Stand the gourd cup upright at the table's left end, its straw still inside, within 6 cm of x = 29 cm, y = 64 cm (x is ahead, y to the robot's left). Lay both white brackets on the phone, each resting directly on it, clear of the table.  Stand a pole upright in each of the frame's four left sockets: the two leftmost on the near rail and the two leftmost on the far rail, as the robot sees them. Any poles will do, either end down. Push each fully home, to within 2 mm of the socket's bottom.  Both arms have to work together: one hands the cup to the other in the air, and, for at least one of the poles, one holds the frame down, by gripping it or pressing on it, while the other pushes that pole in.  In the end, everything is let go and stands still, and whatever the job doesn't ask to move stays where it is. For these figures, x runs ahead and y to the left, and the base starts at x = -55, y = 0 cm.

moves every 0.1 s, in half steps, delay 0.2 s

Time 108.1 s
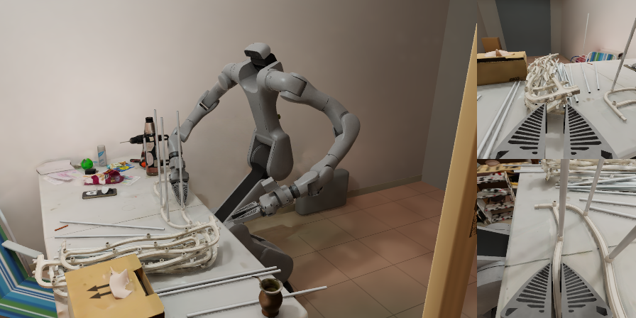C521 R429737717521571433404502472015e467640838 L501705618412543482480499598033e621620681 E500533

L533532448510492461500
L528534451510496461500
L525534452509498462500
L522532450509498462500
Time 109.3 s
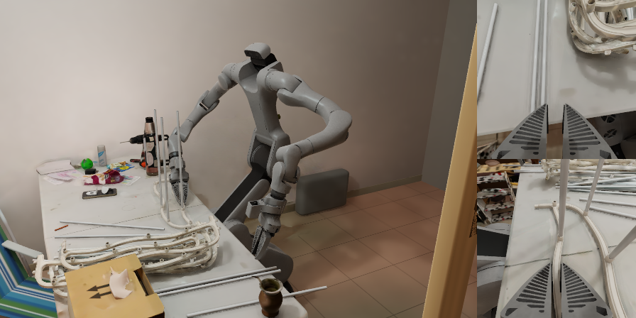C521 R429737717521571433404502472015e466640838 L519725589474596493470498595026e594605636 E500533

L499482441500498483500e435494463
L493484449500498486500e444508472
L490492464502498487500
L485494468501500491500
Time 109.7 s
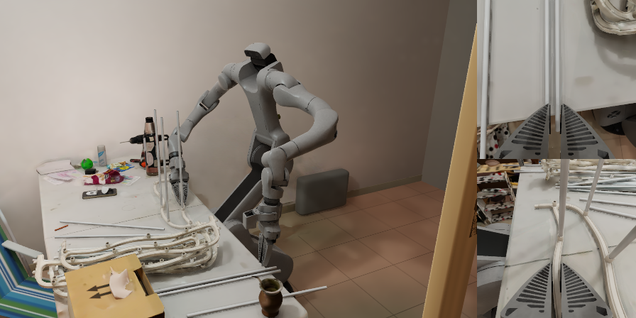C521 R429737717521571433404502472015e466640838 L524728584493600499470499595019e579602627 E500533

L486498474502500494500
L490506483
L487510491
L496510499
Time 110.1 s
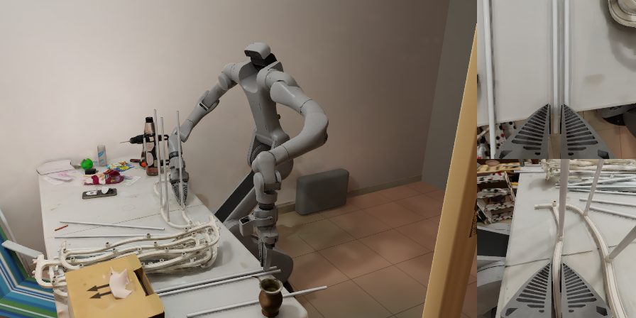C521 R429737717521571433404502472015e466640838 L523729579499600500469500595019e572604624 E500533

L497504501
hold
hold
hold
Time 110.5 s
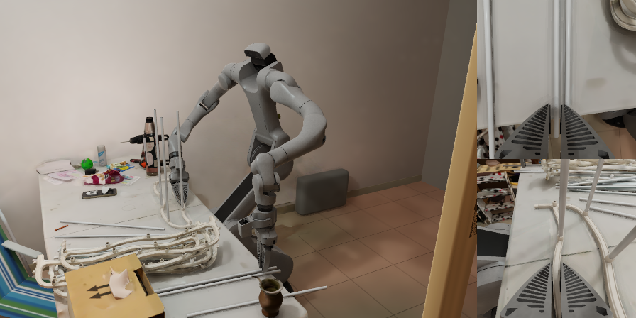C521 R429737717521571433404502472015e466640838 L523730579498600500469499595019e570605624 E500533

hold
L501506498
L501510496
L499510497500498500500
L497510498
L498512499
L497512501
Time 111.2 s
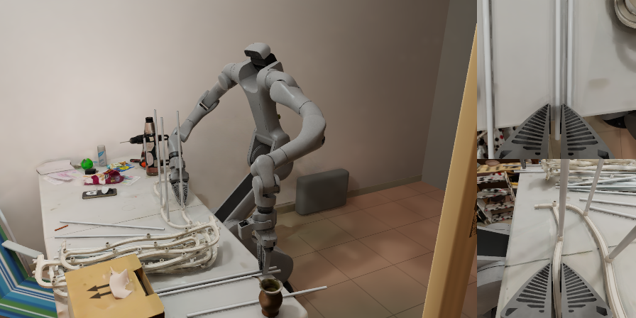C521 R429737717521571433404502472015e466640838 L523732579499600500469500595019e570607624 E500533

L499514502
L500514500
L500512500
L500510500
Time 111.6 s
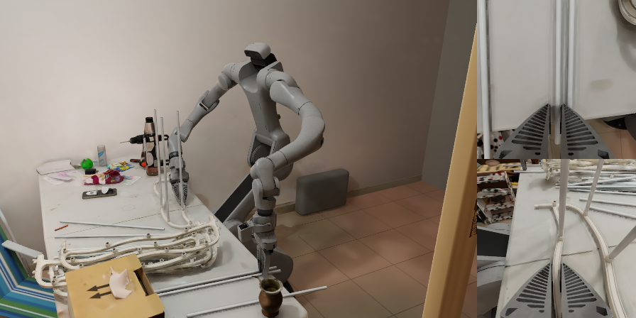C521 R429737717521571433404502472015e466640838 L523735579498600500469499595019e569608624 E500533

L498506499
hold
hold
hold
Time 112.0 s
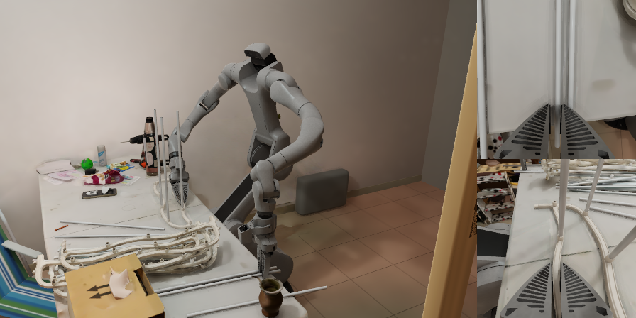C521 R429737717521571433404502472015e466640838 L523736579498600500468500595019e568609624 E500533

hold
L500500500500500500480
L500500500500500500481
L500500500500500500491
L500500500500500500491
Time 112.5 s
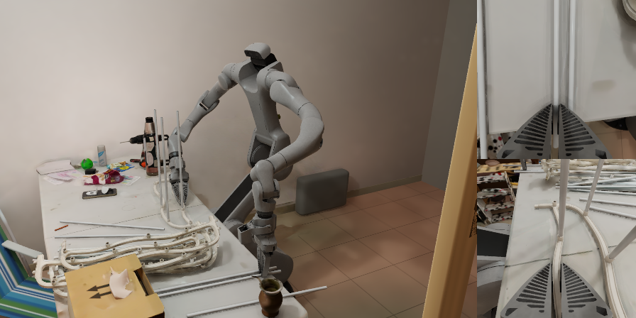C521 R429737717521571433404502472015e466640838 L523736579498600500469500595009e568609624 E500533

L500500500500500500491
L508492503
L514484505
L522472510499500502491
L528466516498500503491
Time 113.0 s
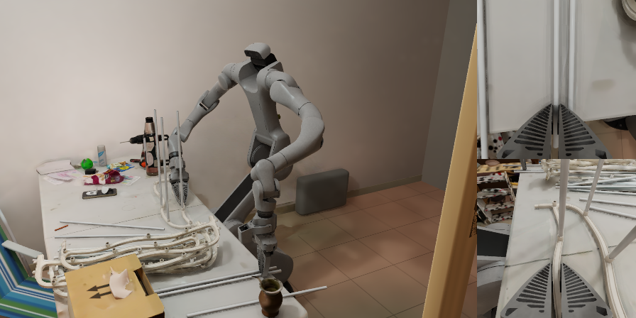C521 R429737717521571433404502472015e466640838 L523733579497600499469500595009e572606625 E500533

L530476523497500505491
L524486529496502509491
L524496533498502511491
L527502538499502509491
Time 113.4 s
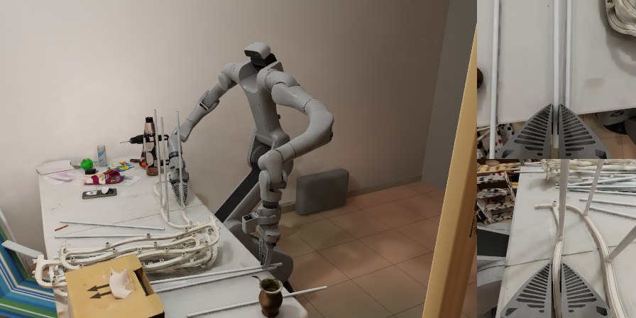C521 R429737717521571433404502472015e466640838 L523726580487599495468501595009e582601628 E500533

L523500545497502512491e576510545
L523502552497502515491e591528558
L520504574499500523491
L502488572495502533491
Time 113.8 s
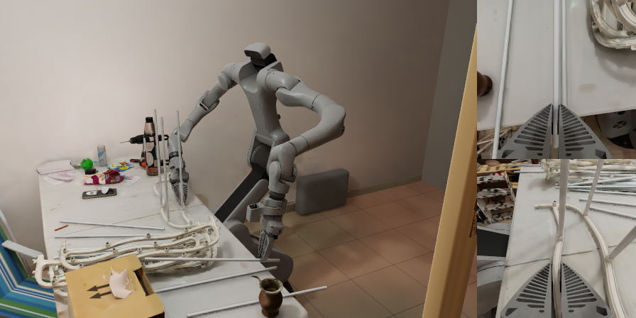C521 R429737717521571433404502472015e467640838 L524722583477597490469502595009e594600636 E500533

L495484574494502534491
L483478571494500534491
L470472562491500538491
L464466553490500539491
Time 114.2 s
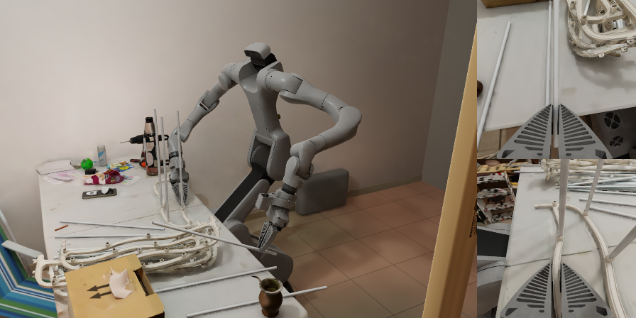C521 R429737717521571433404502472015e467640838 L521717595453587485470501595009e613605653 E500533

L461462551490500539491
L457464553490500539491
L453466555490502539491
L453464555489502538491
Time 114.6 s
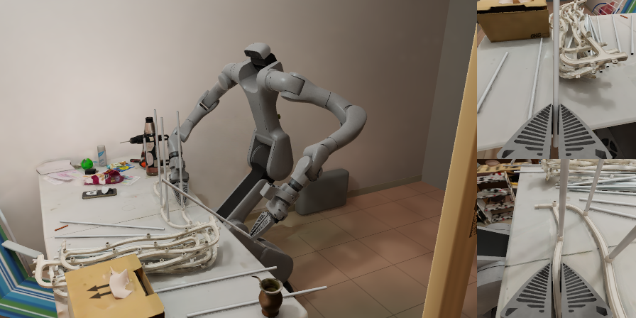C521 R429737717521571433404502472015e467640838 L511710607429567479471500596009e622612673 E500533

L453466558489502538491e501548576
L452470564490504539491e492556572
L445472567492504540491
L444474571490506539491
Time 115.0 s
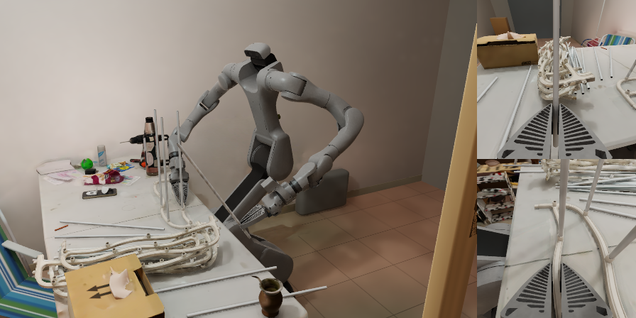C521 R429737717521571433404502472015e467640838 L503706619414546477475500597009e623619685 E500533

L443482580490508539491
L440488588490508539491
L434492586492508536491
L429492583493508532491
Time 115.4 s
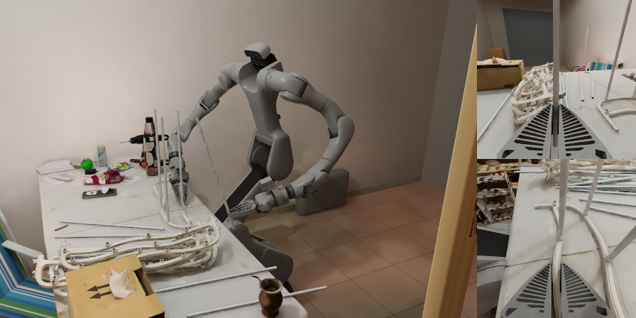C521 R429737717521571433404502472015e467640838 L491705638404520482481500598009e616632694 E500533

L422498575493508524491
L417502572496508519491
L410504565498506513491
L403508560497504508491
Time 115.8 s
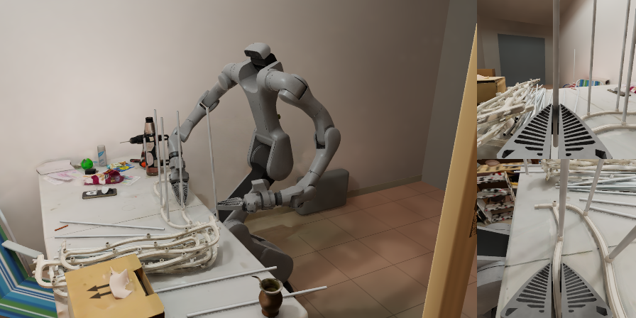C521 R429737717521571433404502472015e467640838 L476706655401502488488500599009e603646698 E500533

L405510551
L407510548501502503491
L428514535
L445520523
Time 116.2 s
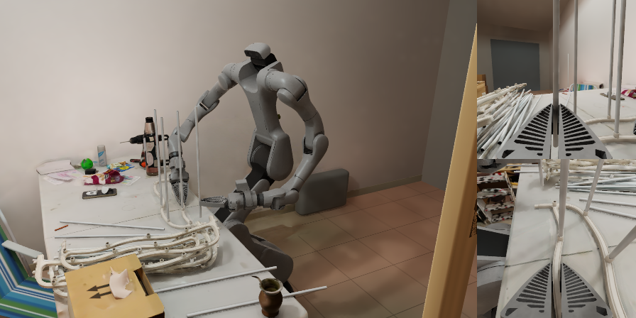C521 R429737717521571433404502472015e467640838 L457709668400499492492501600009e592654700 E500533

L472520510
L488518499
L498510496
hold
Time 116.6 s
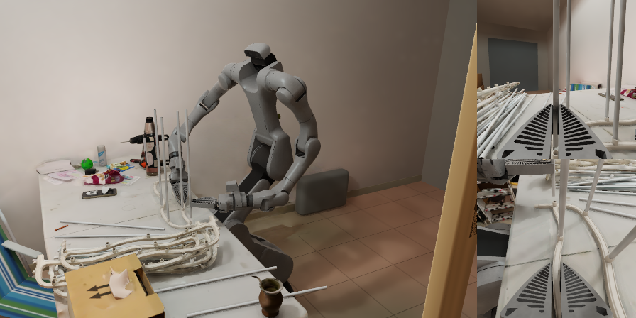C521 R429737717521571433404502472015e467640838 L451714672400499492492501600009e585657701 E500533

hold
hold
L498504499500500500507
L494510501
L494516501
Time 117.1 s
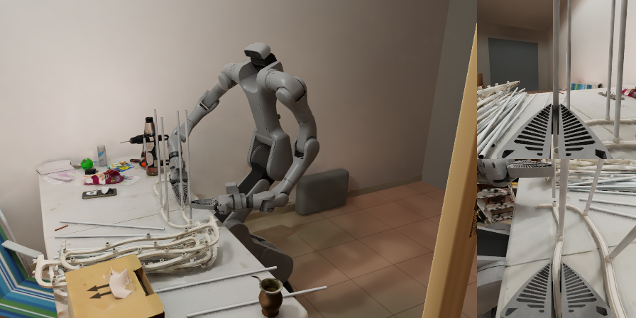C521 R429737717521571433404502472015e467640838 L450714671400499491491501600009e584658700 E500533

L497518501
L498518499
L498518499
L498520499
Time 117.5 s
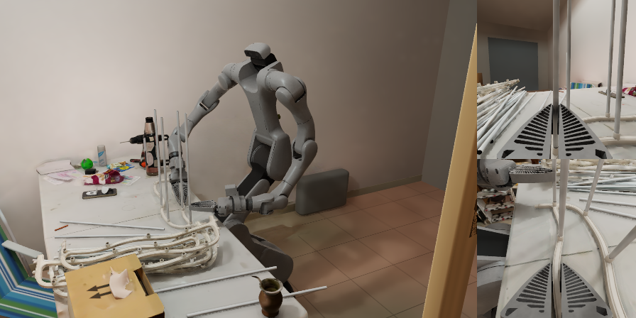C521 R429737717521571433404502472015e467640838 L450718672400499492492501600009e580659697 E500533

L500526500
L498520499
L498516499
L499510497
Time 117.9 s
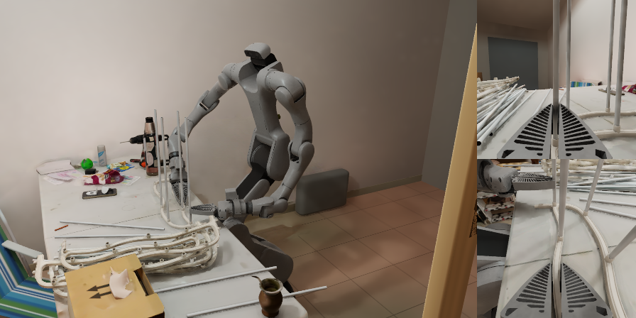C521 R429737717521571433404502472015e467640838 L450722672400499492492501600009e577660695 E500533

L499504497
L501504498
hold
L501504498
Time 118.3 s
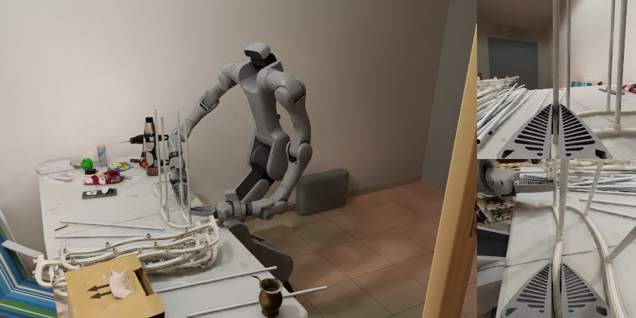C521 R429737717521571433404502472015e467640838 L450723672400498492492501600009e575661694 E500533

L501504498
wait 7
R500500500500500500521 L501504498500500500525
R500500500500500500521 L501504498500500500525
R500500500500500500514 L499496497500500500514
L500494500
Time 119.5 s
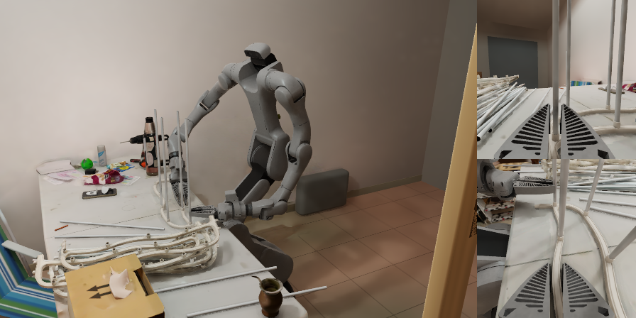C521 R429737717521571433404502472032e467640838 L450724672400499492492501600031e575661694 E500533

hold
hold
hold
R500492500 L509496501
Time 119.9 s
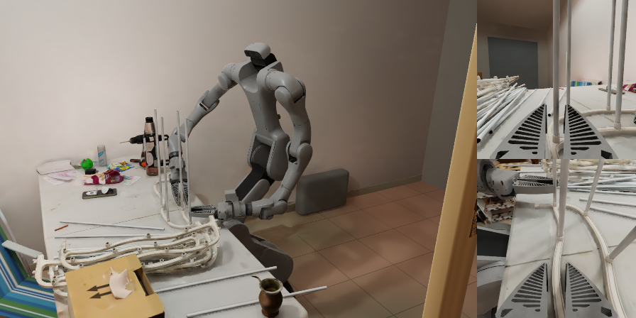C521 R429737717521571433404502472034e466639838 L450723672400499492492501600033e577661695 E500533

R500486500 L516490501
R499468504 L537480503
R500456507 L554474503
R496450527 L564474505
R493448546 L565472508
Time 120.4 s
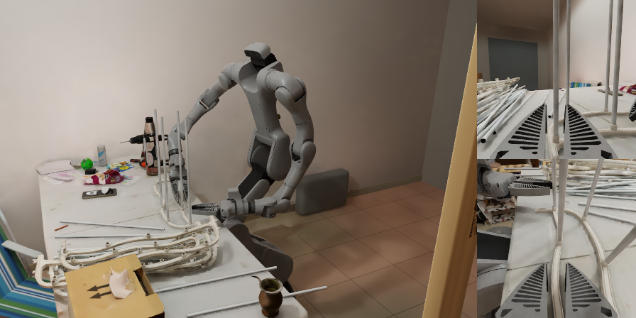C521 R428731716520570432404501472034e465636840 L456719672400498492492501600033e582658697 E500533

R499458550 L549480507
R507470546 L531490504
R510482531e521490515 L514496500
R514492522e527508506 L506498499
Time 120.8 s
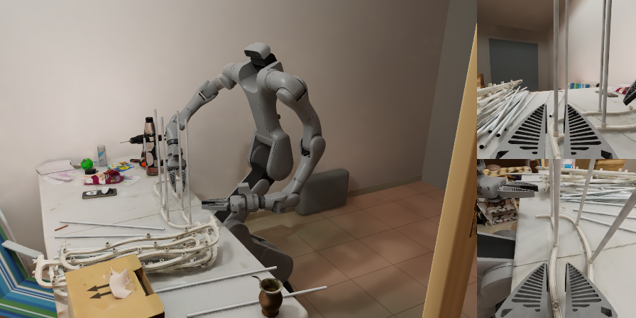C521 R425720725520571432404500473034e465628846 L465715673400499492492501600033e591654700 E500533

R509500511
R505504506
R502502504
hold
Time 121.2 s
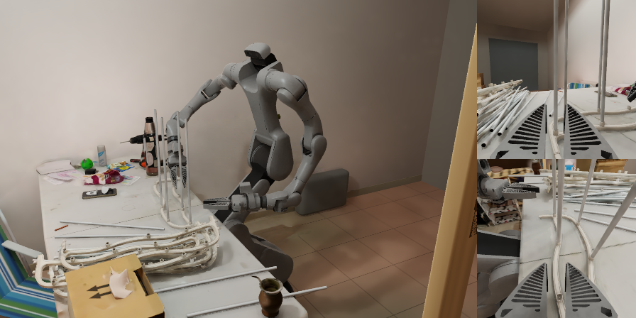C521 R426719726521571432404502473034e467627847 L466715673400499492492501600033e592654700 E500533

hold
hold
hold
hold
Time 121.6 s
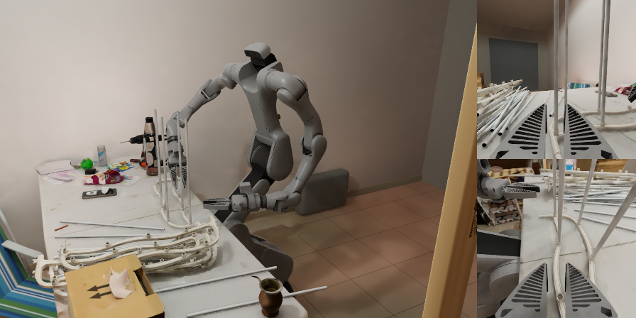C521 R426719727521571432404502472034e467627847 L466715673400499492492501600033e592653700 E500533

hold
hold
hold
hold
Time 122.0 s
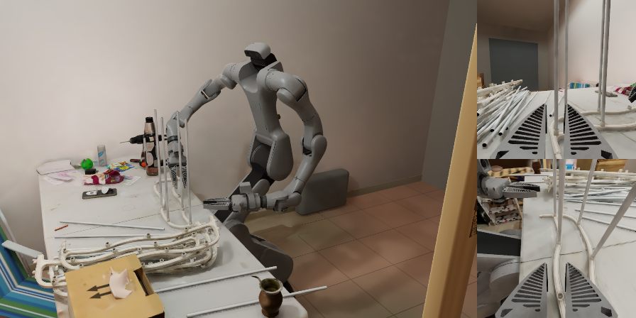C521 R426719727521571433404502472034e467627847 L466715673400499492492501600033e592653700 E500533

hold
hold
hold
hold
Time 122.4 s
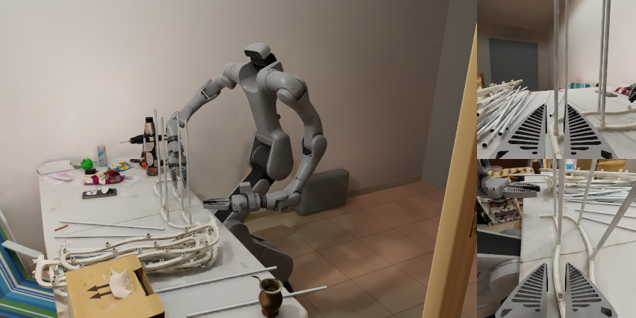C521 R426719727521571433404502472034e467627847 L466715673400499492492501600033e592653700 E500533

done
